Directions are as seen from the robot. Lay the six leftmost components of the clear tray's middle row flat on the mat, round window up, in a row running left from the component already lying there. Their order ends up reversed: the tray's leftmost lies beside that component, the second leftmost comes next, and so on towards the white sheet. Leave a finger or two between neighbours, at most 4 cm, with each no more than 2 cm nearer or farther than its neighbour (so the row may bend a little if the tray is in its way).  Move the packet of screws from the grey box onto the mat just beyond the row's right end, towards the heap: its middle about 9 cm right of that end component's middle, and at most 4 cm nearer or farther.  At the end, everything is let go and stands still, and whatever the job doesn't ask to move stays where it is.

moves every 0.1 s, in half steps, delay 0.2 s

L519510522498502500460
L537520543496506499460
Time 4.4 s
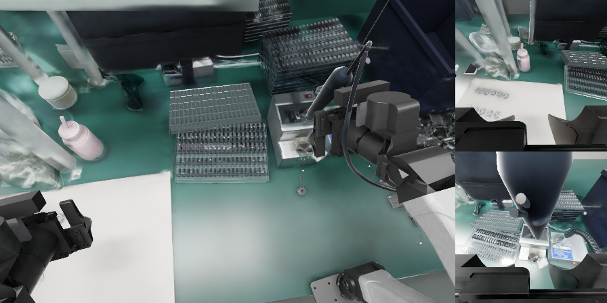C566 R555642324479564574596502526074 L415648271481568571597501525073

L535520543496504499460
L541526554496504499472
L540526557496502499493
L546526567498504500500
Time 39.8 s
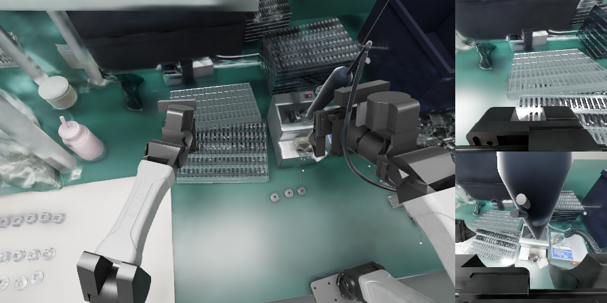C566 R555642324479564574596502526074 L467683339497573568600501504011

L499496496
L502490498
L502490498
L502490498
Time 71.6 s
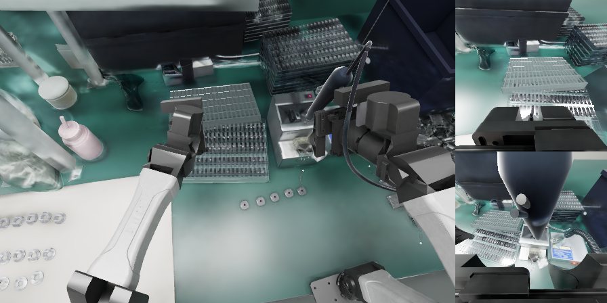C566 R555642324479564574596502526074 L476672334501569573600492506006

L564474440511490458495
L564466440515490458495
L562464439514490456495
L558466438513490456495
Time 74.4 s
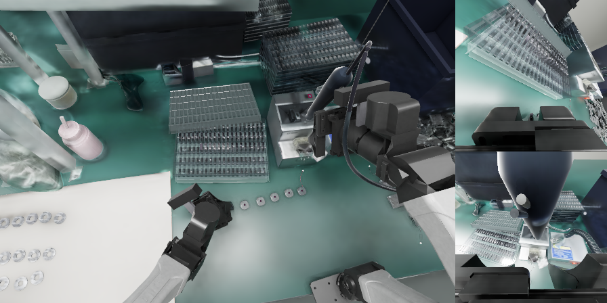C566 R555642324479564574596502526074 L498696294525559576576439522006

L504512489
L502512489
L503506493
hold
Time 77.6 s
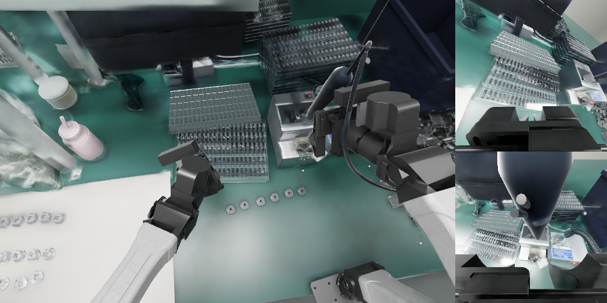C566 R555642324479564574596502526074 L490674312518564575589458514012

L461504562495510542500
L454514558494510545500
L449518555492512547500
L453514548493510543500
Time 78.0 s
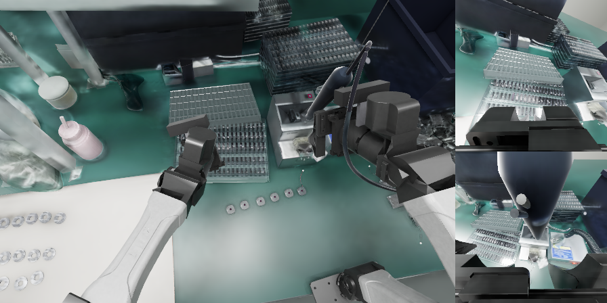C566 R555642324479564574596502526074 L488673327511564576596473509012

L455522537492510537500
L456526522488508529500
L461526517489506523500
L464524514490504519500
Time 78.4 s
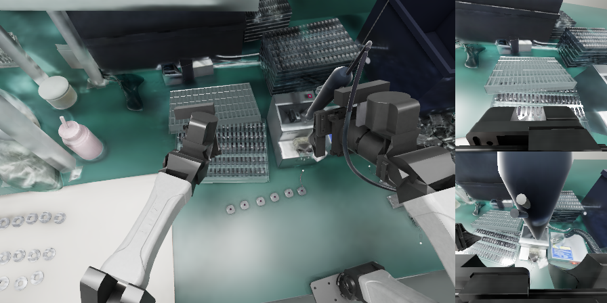C566 R555642324479564574596502526074 L484676336504566575599489504012

L469518509491502516500
L475512506492502512500
L479508505494502510500
L480508503494500508500
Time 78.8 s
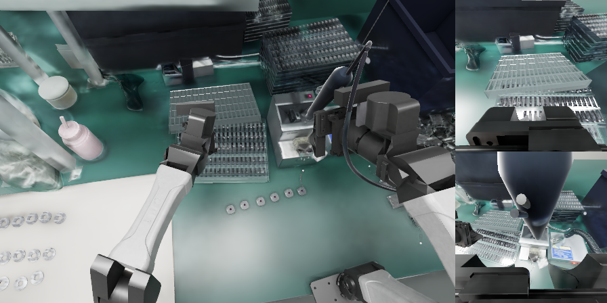C566 R555642324479564574596502526074 L480681339501569572600496502012

L481508504495500507500
L481510504495500505500
L482508502495500505500
L484500502497500505500
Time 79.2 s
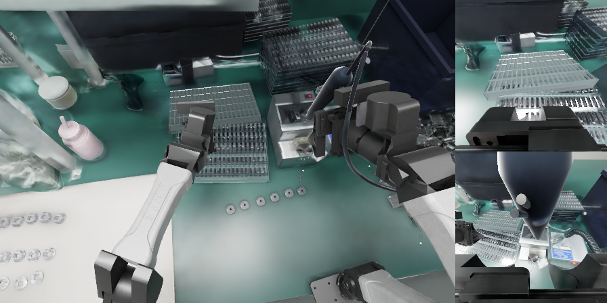C566 R555642324479564574596502526074 L479683340500571571600498502012

L486494501
L490490500
L490490500
L490490500
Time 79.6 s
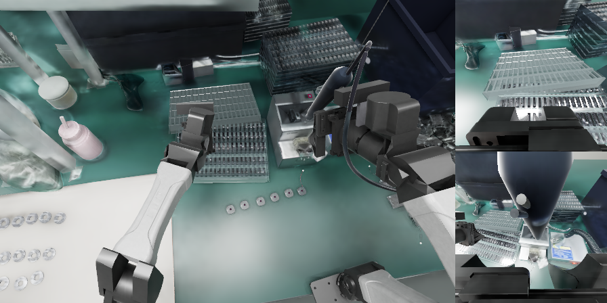C566 R555642324479564574596502526074 L478685340499572570600499502012

L492492500
L492496500
L496500499
hold
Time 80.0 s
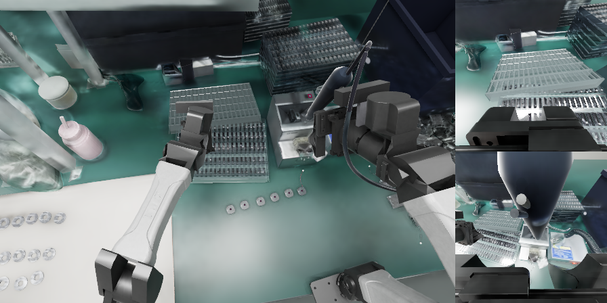C566 R555642324479564574596502526074 L477684340499571570600500501012

hold
hold
hold
L500508500498500500500
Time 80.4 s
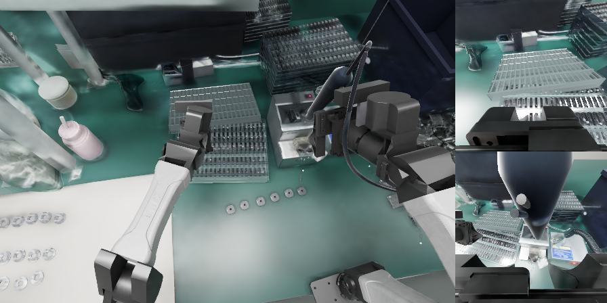C566 R555642324479564574596502526074 L477684340499572570600501502012

L498514500498498502500
L498518498497498503500
L500520498
L500516498
L502516498498500500500
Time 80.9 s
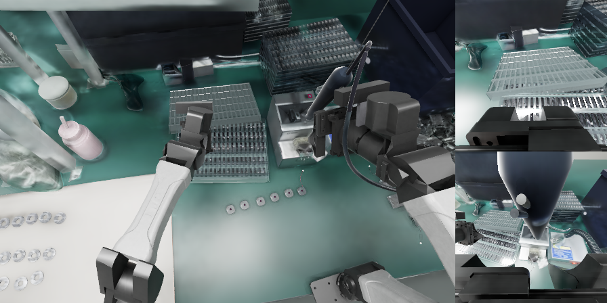C566 R555642324479564574596502526074 L476686340497573569600502502012

L502516498496500501500
L502520498
L502518498
L502510498
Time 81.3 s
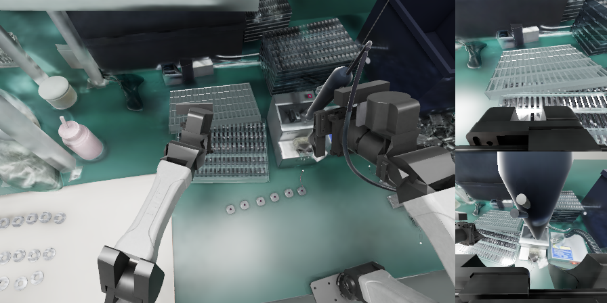C566 R555642324479564574596502526074 L476687340497573568600502502012

hold
hold
hold
L502500500500500498489
L502500500500500500489
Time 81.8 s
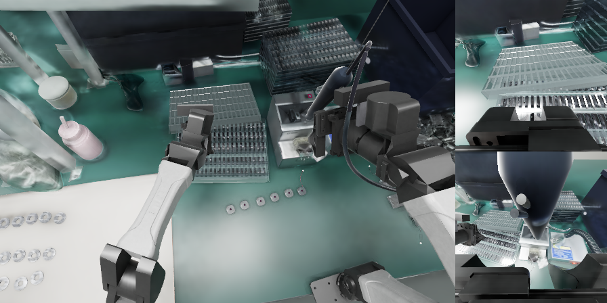C566 R555642324479564574596502526074 L476689340496574567600503502012

L500500500500500500495
L500500500500500500495
L500500500500500500495
L500482500504500499495
L500464502508500498495
L500438502512500497495
L501414504515500494495
L502390500521500491495
L503368495524500490495
L516366472526496478495
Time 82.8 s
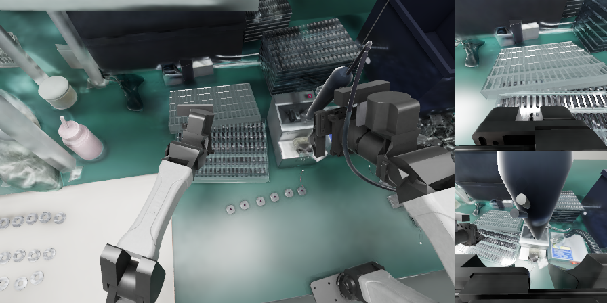C566 R555642324479564574596502526074 L476688339497574567600502502006

L530378452523492468495
L532410460520492469495
L540436458516492463495
L551458447515492458495
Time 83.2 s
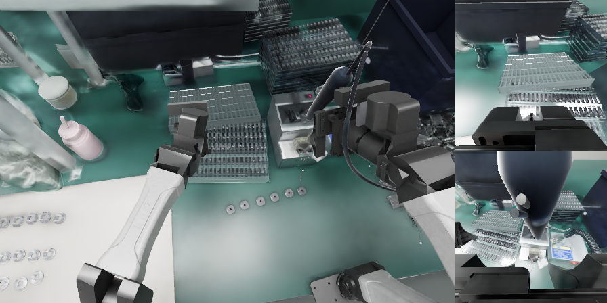C566 R555642324479564574596502526074 L475676334498570571600496506006

L552472439509494459495
L553466435511494457495
L552452439516494455495
L546450434516494455495
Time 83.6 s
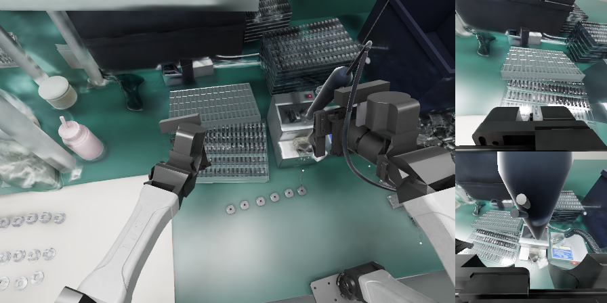C566 R555642324479564574596502526074 L478677324502571571598484512006

L543452429516494455495
L544456431516494453495
L541464427514494456495
L536470424513494456495
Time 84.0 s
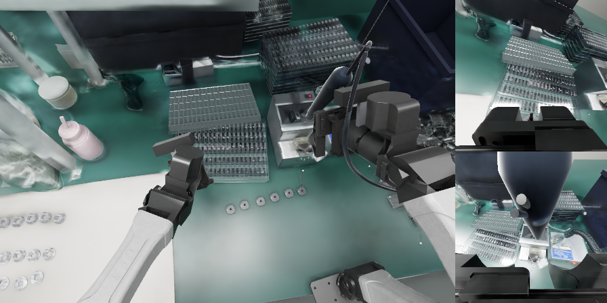C566 R555642324479564574596502526074 L481677312509569572593469518006

L534472423513496456495
L532474423511496457495
L530492436511496460495
L531510448512498462495
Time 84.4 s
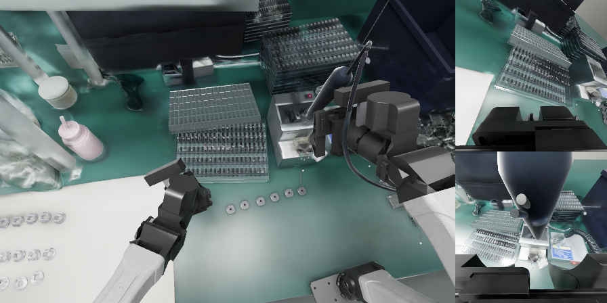C566 R555642324479564574596502526074 L483679298516568572587456523006

L529522458511498467495
L526528480510500473495
L527518500514502478495
L528508516516504482495
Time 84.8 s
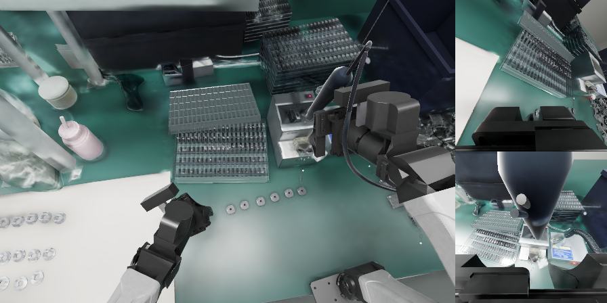C566 R555642324479564574596502526074 L484687288521567572580446527006

L524516515513504487495
L520516506510504490495
L517514502508504490495
L515508501508504490495
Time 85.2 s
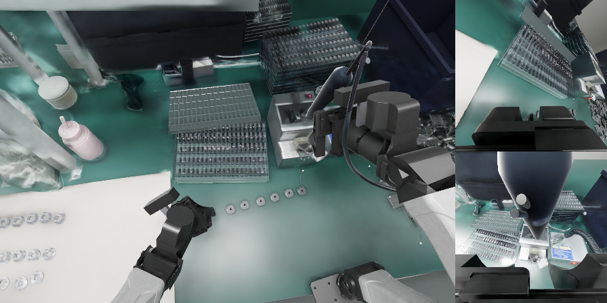C566 R555642324479564574596502526074 L485692289523563574577442525006

L515508501506504490495
L514508497505504493495
L514510497505504493495
L511512495505504493495
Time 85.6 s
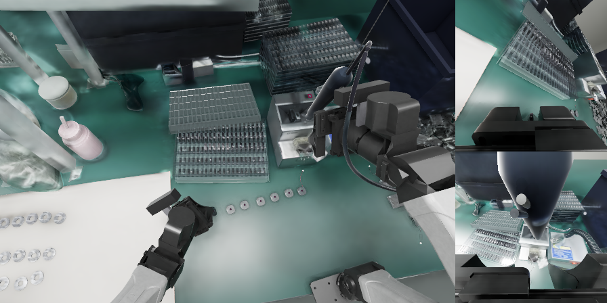C566 R555642324479564574596502526074 L486695290524561575577441524006

L511510493503504493495
L511504493503504493495
L511496493503504493495
L511494493505504493495
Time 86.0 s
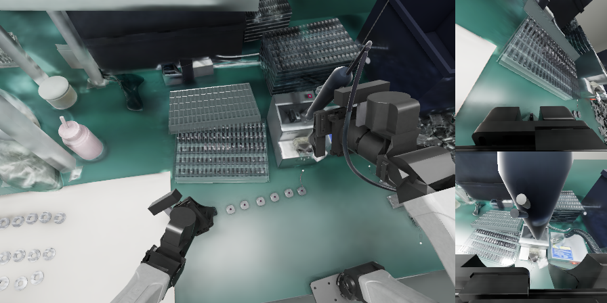C566 R555642324479564574596502526074 L486698291524561575577441524006

L510494491503504493495
L510494491503504493495
L508496492501504494495
L507494496
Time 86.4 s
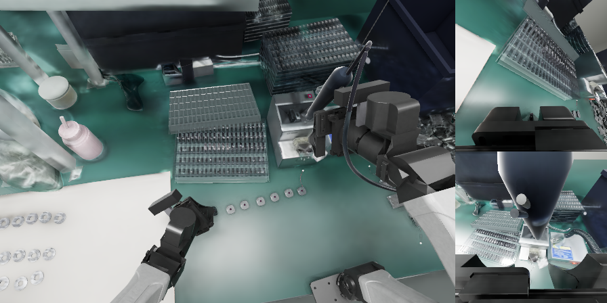C566 R555642324479564574596502526074 L486698291524561576576440523006

L506492499
L502492500
L500494500
L500494500
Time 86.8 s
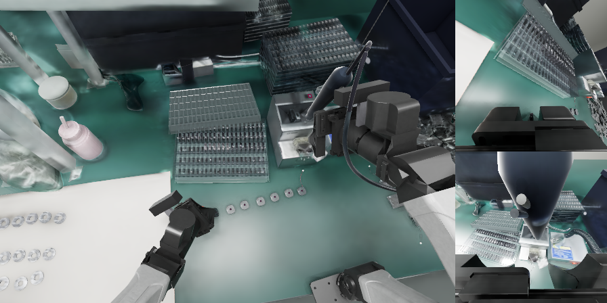C566 R555642324479564574596502526074 L487698290527560575575438522006

L498494500
L498494502
L498494502
L498494500
L498496500
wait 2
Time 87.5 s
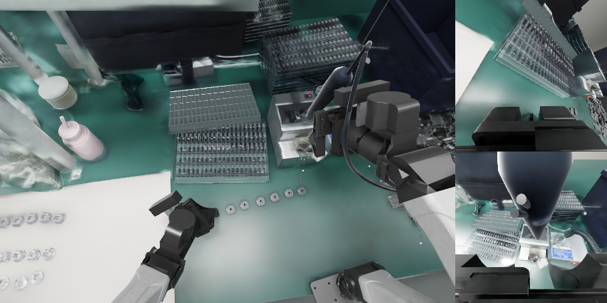C566 R555642324479564574596502526074 L487697290527560575575438522006

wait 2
L500502498500500502515
L500502500500500502515
L500502500500498502515
hold
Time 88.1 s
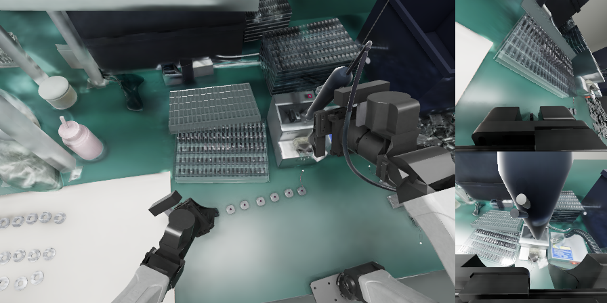C566 R555642324479564574596502526074 L487697290527559576575438522014

hold
hold
L483480496
L465460490
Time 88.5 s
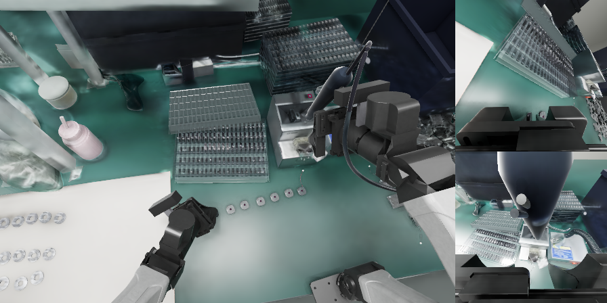C566 R555642324479564574596502526074 L487697290527559576575438522021

L453442482496506509500
L448436479489512517500
L459454474480520527500
L475468471473526535500
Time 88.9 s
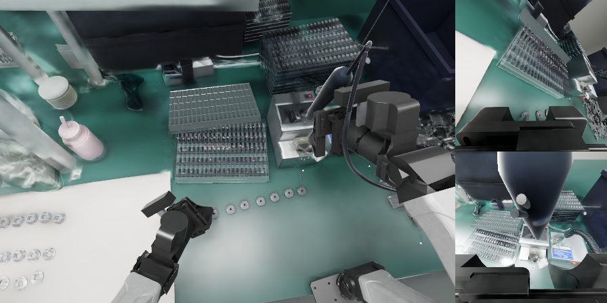C566 R555642324479564574596502526074 L483690289526558577576438521021

L484478465470528540500
L482486457467530543500
L477488454467530543500
L475484454467528544500
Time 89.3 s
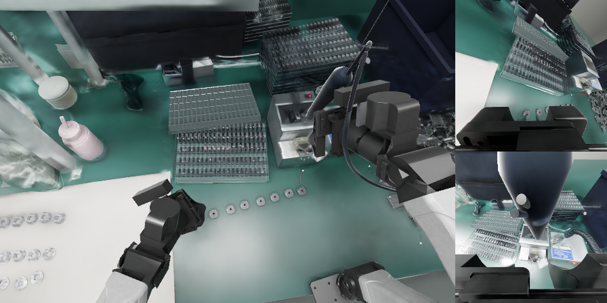C566 R555642324479564574596502526074 L480681288524566571586451517021

L477484454467528544500
L477488454466528547500
L473496455464528547500
L469500456462528550500
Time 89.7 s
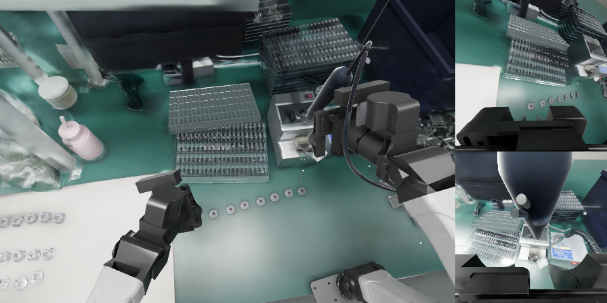C566 R555642324479564574596502526074 L478673285520576561594468509021

L467498454462526550500
L467492454464526549500
L473500461472520537500
L476510468479512525500
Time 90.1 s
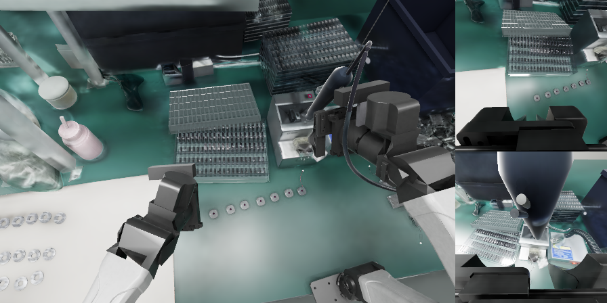C566 R555642324479564574596502526074 L476668282511586550599488498021

L480518476483506516500
L484518485486504511500
L492514494490502509500
L493514497493502506500
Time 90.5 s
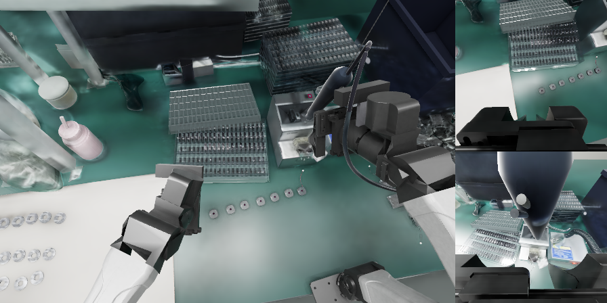C566 R555642324479564574596502526074 L474667278505590543600498493021

L496510501495500503500
hold
hold
L501496504
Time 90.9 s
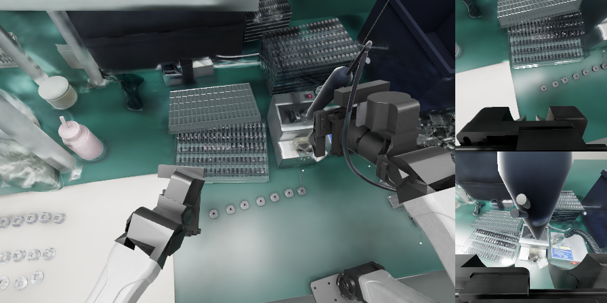C566 R555642324479564574596502526074 L473669277502592539600501492021

L501496504
hold
hold
hold
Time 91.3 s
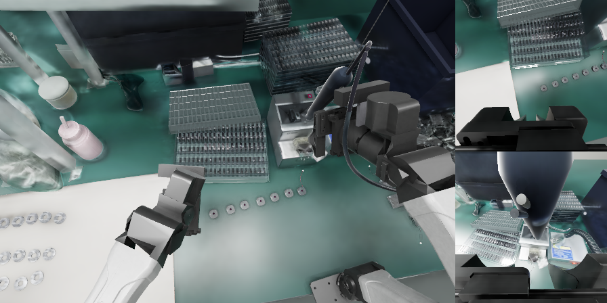C566 R555642324479564574596502526074 L473668277502592539600501492021

hold
R527514492496508499485
R552526484493516497485
R555530481491518496495
R567536479489522496506
R572540482487526497500
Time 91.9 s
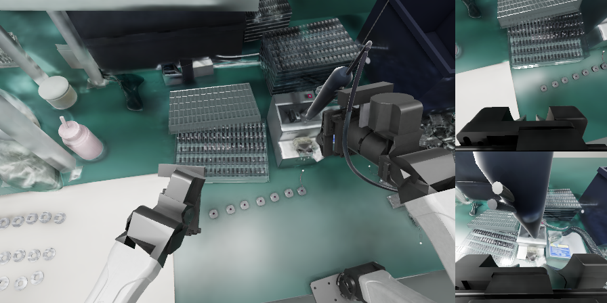C566 R559644323482565574597502523057 L473668277502592539600501492021

R578544482487530495500
R576548493485536497500
R573546504485542499500
R567542522486550501500
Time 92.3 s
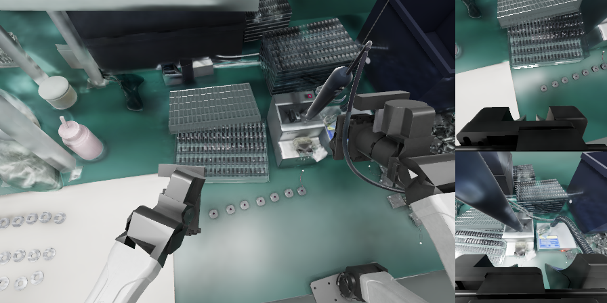C566 R569649322492569572599501510060 L473668277502592539600501492021

R559546536486554503500
R554540547489556505500
R554522555495558505500
R556506563501560504500
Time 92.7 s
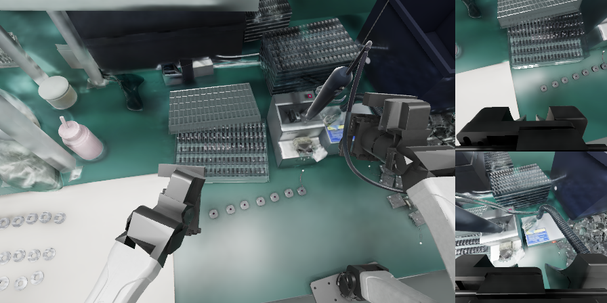C566 R578657324507576565599500488060 L473668277502592539600501492021

R553504562503560503500
R554510557500560502500
R553518553497560503500
R554520549495562503500
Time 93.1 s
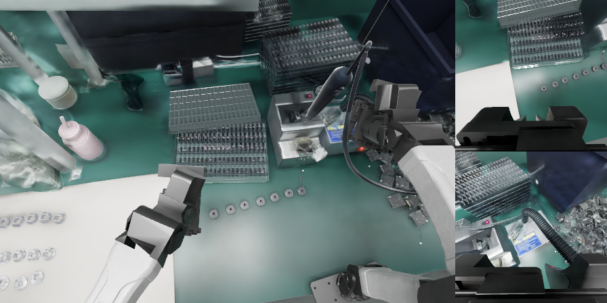C566 R585661333522579558593501463060 L473668277502592539600501492021

R555522545493562504500
R559526544492562502500
R566532544492562502500
R566536544492562502500
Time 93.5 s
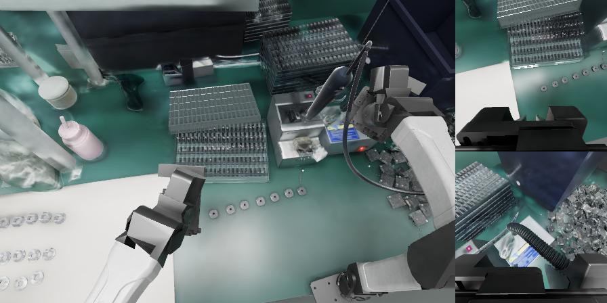C566 R590664341535581547580501440060 L473668277502592539600501492021

R557540544493558504500
R515540538492540508500
R480534531492526510500
R449526526491516512500
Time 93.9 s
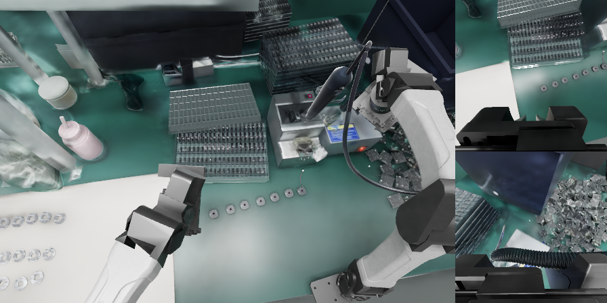C566 R598666349547582534560499420060 L473668277502592539600501492021

R434524534491512512500
R434522534492510512500
R437522523492508512500
R447520510490508510500
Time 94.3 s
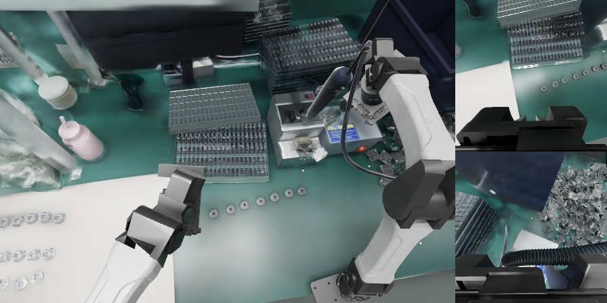C566 R593667356545584529554500416058 L473668277502592539600501492021

R456518506488506511500
R461520507490506509500
R467522501490504509500
R473524498489504507500
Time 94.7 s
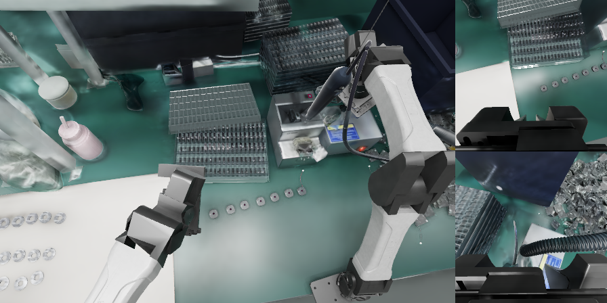C566 R585667360543586527552501415058 L473668277502592539600501492021

R477522497489504507500
R478520501491502506500
R476520501491502506500
R474520502491502506500
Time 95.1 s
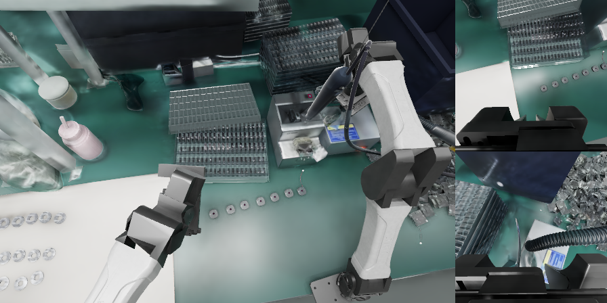C566 R582667361542587525551501414058 L473668277502592539600501492021

R478520503493502506500
R483520498493502506500
R490520494493502504500
R493518495493502504500
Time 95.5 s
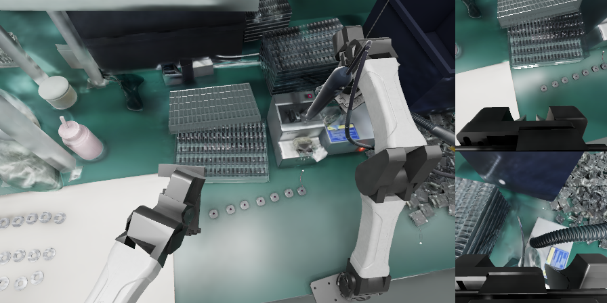C566 R579668362541588525551501414058 L473668277502592539600501492021

R494518499495502503500
R494518499495502503500
R496516499
R496510499
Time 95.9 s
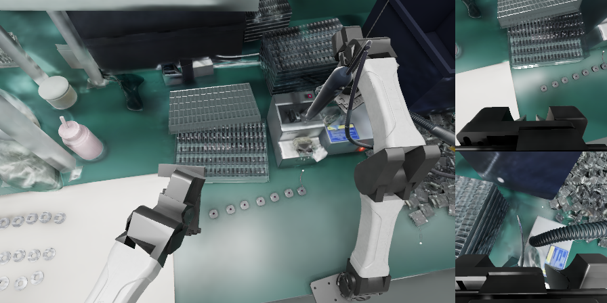C566 R579668362540589523550500414058 L473668277502592539600501492021

hold
R498496500
R500496502
hold
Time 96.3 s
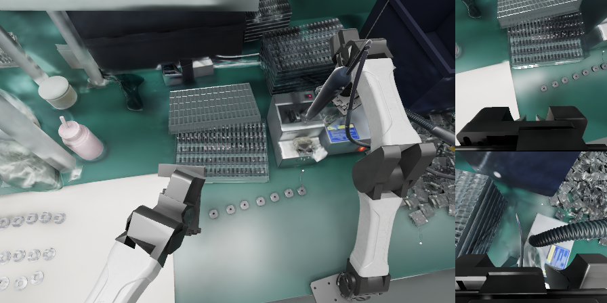C566 R578670361539590521550498413058 L473668277502592539600501492021

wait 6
R509482504505498495500
R518468506509500488500
R528454506512500481500
R536442506515500476500
R537444490514500478500
R537448473512500483500
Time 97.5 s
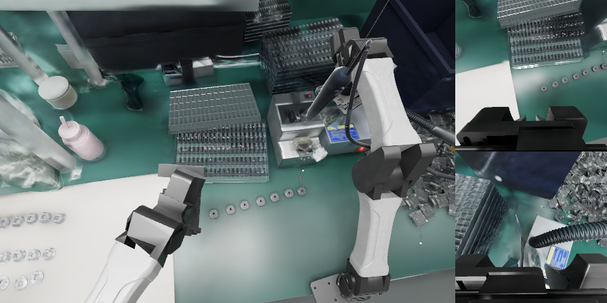C566 R579669362542588522549498413058 L473668277502592539600501492021

R529472467508498492500
R520492473506498501500
R510510491504498507500
R507524503503500514500
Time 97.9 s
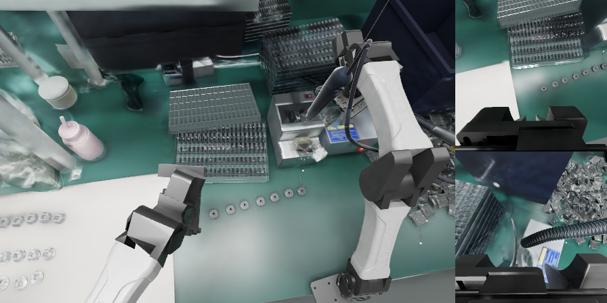C566 R582667357547586522550495414058 L473668277502592539600501492021

R507516505503500512500
R502518508500500510500
R496514511500500510500
R495518513500500508500
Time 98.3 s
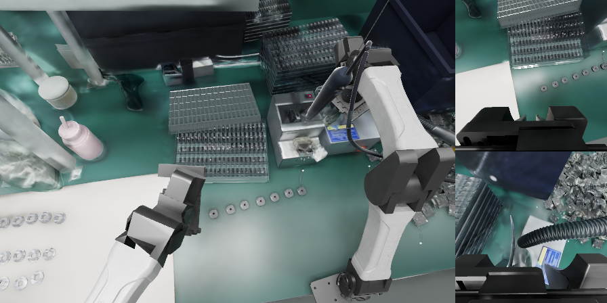C566 R582671357543587522551497414058 L473668277502592539600501492021

R497516513499500506500
R499514513
R497510515
R495508515
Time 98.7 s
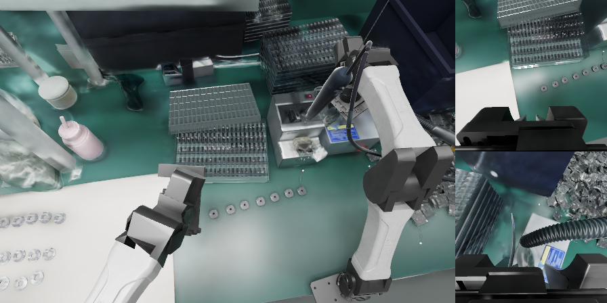C566 R580672358540589522551499414058 L473668277502592539600501492021

R493510514
R490516509
R493518504494502501500
R495518497494502499500
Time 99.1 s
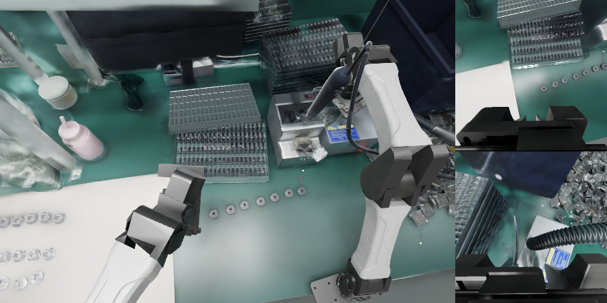C566 R580671361539589525551501414058 L473668277502592539600501492021

R499518494494502499500
R501516494494502499500
R501516496494502499500
R501516496
